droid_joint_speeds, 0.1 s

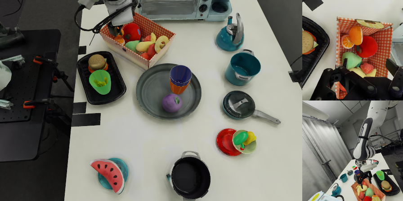R joints -1 13 12 -134 38 149 16, 517 151 145, 5 37 -93, 60 73 33, 88. Camera 559 -465 692, 4 45 -89, 100 -9 0

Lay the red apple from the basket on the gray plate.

[0.00, 0.12, 0.08, 0.03, 0.10, 0.14, -0.09, 0.00]
